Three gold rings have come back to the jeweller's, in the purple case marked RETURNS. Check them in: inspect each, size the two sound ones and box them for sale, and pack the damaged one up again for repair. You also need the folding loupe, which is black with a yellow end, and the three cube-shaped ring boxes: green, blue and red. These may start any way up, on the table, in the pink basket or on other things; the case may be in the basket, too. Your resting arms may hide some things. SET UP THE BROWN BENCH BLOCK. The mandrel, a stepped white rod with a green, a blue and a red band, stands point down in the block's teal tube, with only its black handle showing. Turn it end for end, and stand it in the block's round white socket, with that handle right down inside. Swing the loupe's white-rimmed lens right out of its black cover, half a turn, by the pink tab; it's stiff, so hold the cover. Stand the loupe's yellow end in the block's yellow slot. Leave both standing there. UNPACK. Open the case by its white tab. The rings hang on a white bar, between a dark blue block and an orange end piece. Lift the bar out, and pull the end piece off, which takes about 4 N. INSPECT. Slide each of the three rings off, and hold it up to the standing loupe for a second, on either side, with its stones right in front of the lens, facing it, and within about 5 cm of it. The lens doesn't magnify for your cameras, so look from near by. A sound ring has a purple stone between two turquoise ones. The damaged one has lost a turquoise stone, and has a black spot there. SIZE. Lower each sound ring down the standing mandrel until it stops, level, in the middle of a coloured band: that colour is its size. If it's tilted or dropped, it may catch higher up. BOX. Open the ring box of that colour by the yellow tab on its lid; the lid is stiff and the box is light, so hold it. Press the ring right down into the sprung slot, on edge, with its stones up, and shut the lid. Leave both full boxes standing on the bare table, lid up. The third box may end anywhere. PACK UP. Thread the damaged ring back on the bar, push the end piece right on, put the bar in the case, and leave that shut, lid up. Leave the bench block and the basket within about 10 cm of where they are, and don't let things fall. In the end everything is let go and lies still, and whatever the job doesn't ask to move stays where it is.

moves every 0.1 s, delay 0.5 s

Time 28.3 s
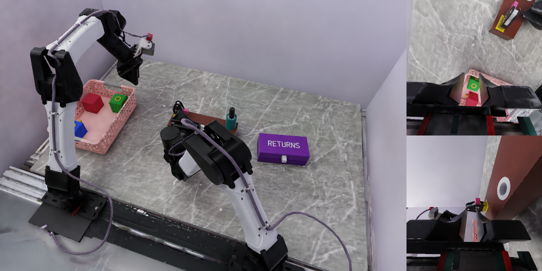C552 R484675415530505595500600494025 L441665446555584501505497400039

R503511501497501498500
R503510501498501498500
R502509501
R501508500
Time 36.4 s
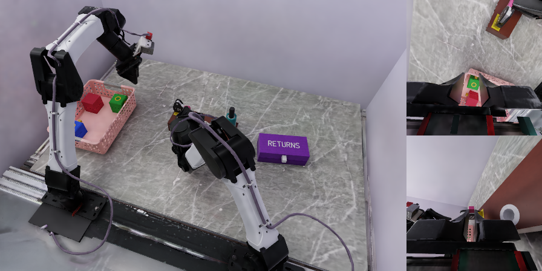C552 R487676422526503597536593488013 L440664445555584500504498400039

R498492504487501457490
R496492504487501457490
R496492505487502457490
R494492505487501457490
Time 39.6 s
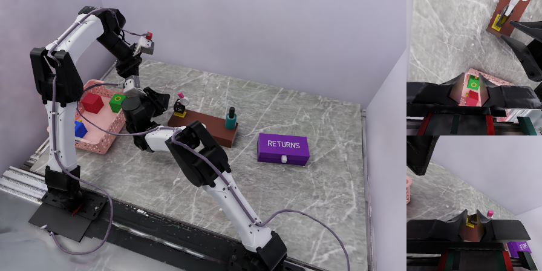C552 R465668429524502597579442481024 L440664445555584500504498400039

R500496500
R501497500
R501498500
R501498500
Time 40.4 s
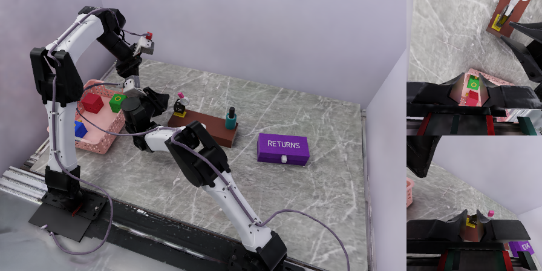C552 R464667429524501597580444481024 L440664445555584500504498400039

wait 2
R500502500
R499504500501500501500
R499508500
R499511500
R500516500
R500521500
R500525500
R500530500497500497500
R500531499496500497500
R501533499496500496500
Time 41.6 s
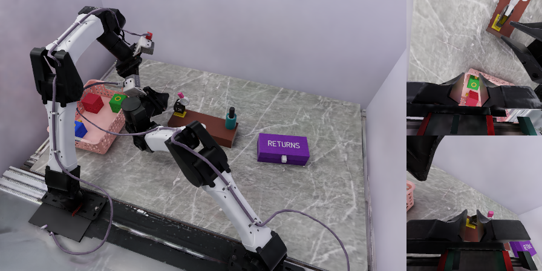C552 R464666429524499597582446479024 L440664445555584500504498400039

R501533499496500496500
R501532499496500496500
R501531499496500496500
R501529499496500496500
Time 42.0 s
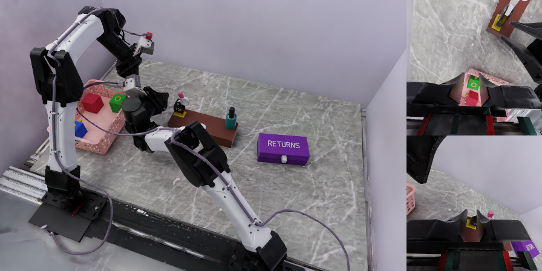C552 R464666429524498597583448478024 L440664445555584500504498400039

R501526499496500496500
R501525499496500496500
R501525499496500496500
R501524499496500497500
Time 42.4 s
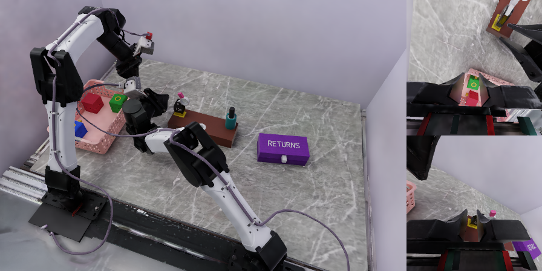C552 R464668430524498597583448478024 L440664445555584500504498400039

R501518499497500497500
R501508499
hold
R500496500
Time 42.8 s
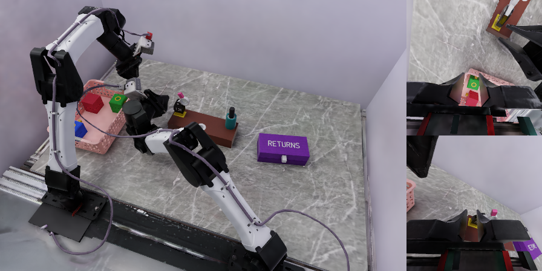C552 R464670430524499597582447479024 L440664445555584500504498400039

R500496500
R500496500
R500496500
R500496500
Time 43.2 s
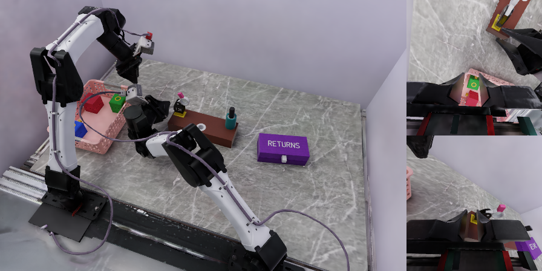C552 R464676429524501597581444481024 L440664445555584500504498400039

R500496500
R500496500
R500497500
R500496500
R500497500
R500497500
R500497500
R500497500
R500497500
R500497500
R500497500
R500501500
R499504500501500501500
R499508500
R499511500
R499514500
R499518500
R499521500
R499525500
R499527500
R500529500498500499500
R500528500
R499525500
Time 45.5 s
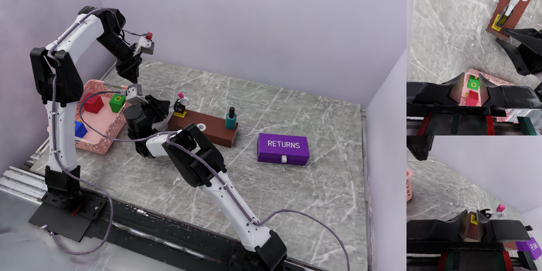C552 R464676429524500597581445480024 L440664445555584500504498400039

R499524500
R499523500
R499521500
R499519500
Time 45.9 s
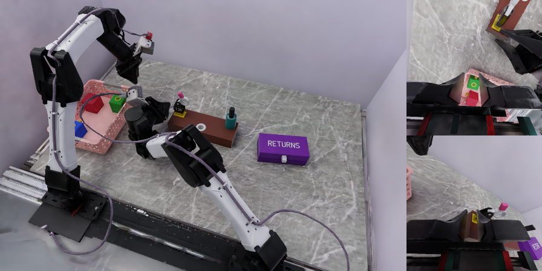C552 R464678429524500597581445480024 L440664445555584500504498400039

R499517500
R499510500
hold
R499494501
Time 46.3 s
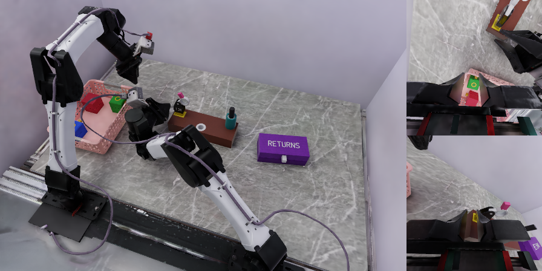C552 R464679429524501597581445480024 L440664445555584500504498400039

R499493501
R499494501
R499495500
R499495500
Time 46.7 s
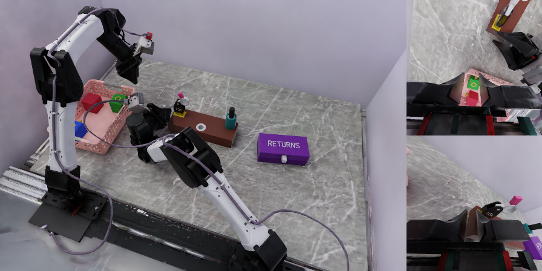C552 R464686429524502597580443482024 L440664445555584500504498400039

R499495500
R499495500
R499496500
R499496500
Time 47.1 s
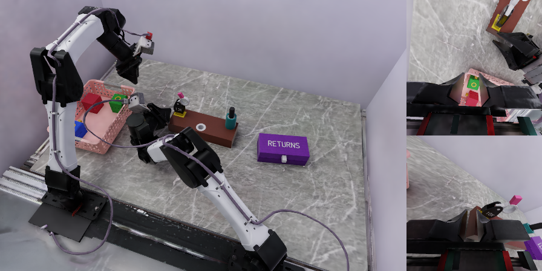C552 R464685429524502597581444481024 L440664445555584500504498400039

R499496500
R500496500
R500497500
R500497500
R500497500
R500497500
R500497500
R500498500
R500498500
R500492493 L488500504500497500500
R500487486500502501500 L477500508500494499500
R506478482500503502500 L464500512500490499500
R511471480501504504500 L453500514500487500500
R513474485501503504500 L459500512500489500500
R521474490501505504500 L468500509500492500500
R524480492500505503500 L477500506500494500500
R526485493499505502500 L481500505500495500500
R523487493499504502500 L483500504500496500500
R519492496499504501500 L485500504500496500500
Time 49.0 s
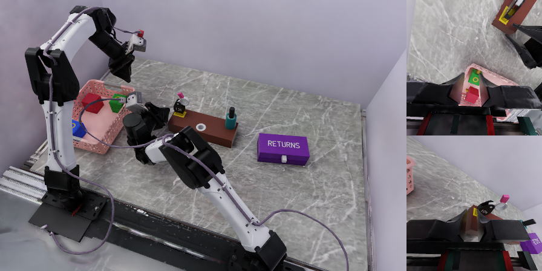C552 R464679425526501597582446479024 L431664449554584505512498401039

R519495498498504500500 L489500503500497500500
R518498498498503500500 L493500502
R518500498497503499500 L495500502
R518499498498503499500 L495500502
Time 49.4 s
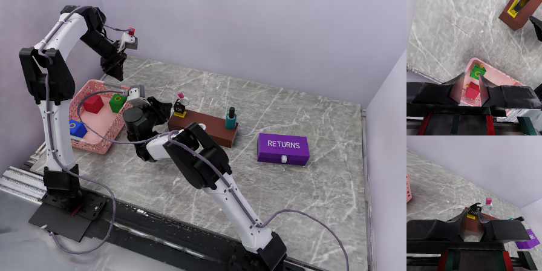C552 R467670422528500596584451475024 L425664450554584508518498402039

R516497499498503499500 L495500501
R516498498498502499500 L496500501
R516498498498502499500 L498500501
R515500498498502499500
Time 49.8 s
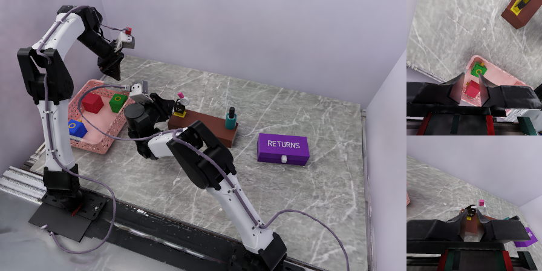C552 R470666421530500595584454473024 L423664451554584509520498402039

R513502499498502499500
R512505500498502498500
R511507500497502498500
R510508500497501498500
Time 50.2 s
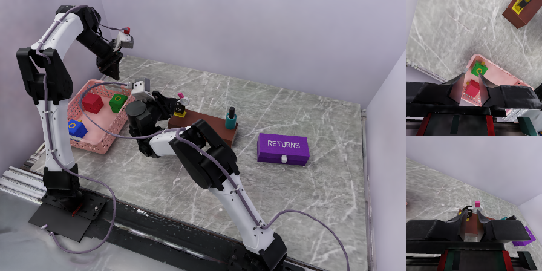C552 R472663421532500595585455471024 L422664451554584510521498402039

R510508500497501498500
R509506500498501498500
R505502500
hold
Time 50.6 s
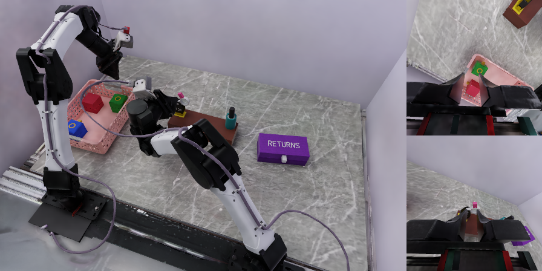C552 R473662420532499595585456471024 L422663452554584510521498402039

R499498499
R499498499
R498500499
hold
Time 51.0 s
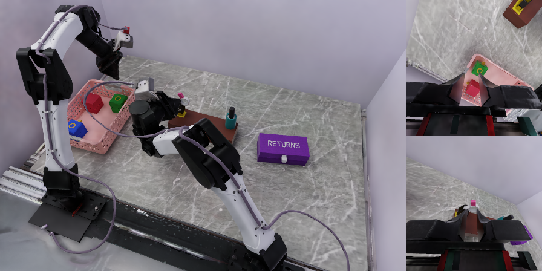C552 R476664420534501594584454470024 L422663452554584510521498402039

R498501500
hold
hold
hold
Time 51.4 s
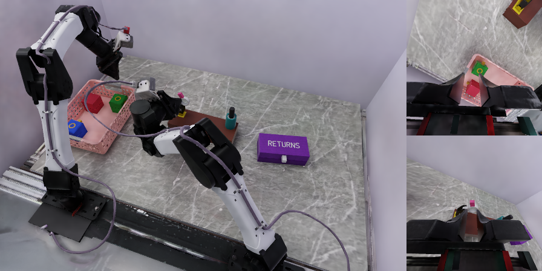C552 R476663420534501594584454470024 L422664452554584510521498402039

R501501506
R503500511500499500500
R503500514500498501500
R503500514
R503500515
R500499514
R499499514
R500501515
R501503515500499501500
R500505513
